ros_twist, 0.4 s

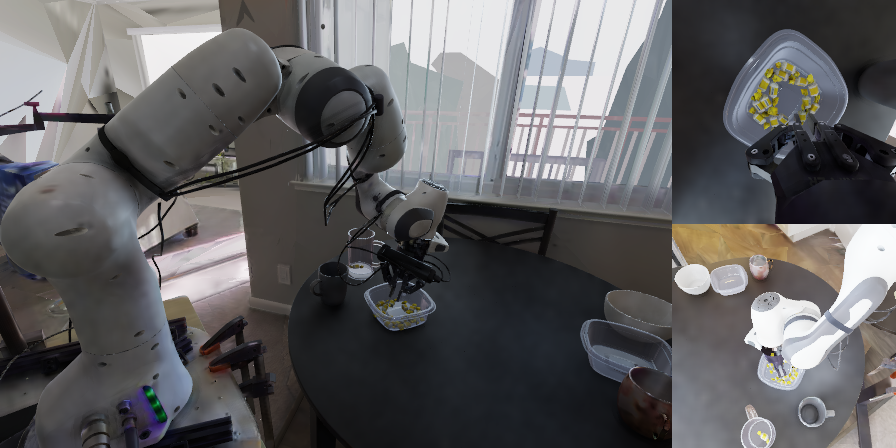R 636 69 50, -8 20 -98, -39 90 21, 20. Camera 21 -518 611, 53 76 -38, 82 -57 1

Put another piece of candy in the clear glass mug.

twist: {linear: {x: 0.000, y: 0.002, z: -0.026}, angular: {x: 0.00, y: 0.00, z: -0.01}}
gripper: {position: 0.020}
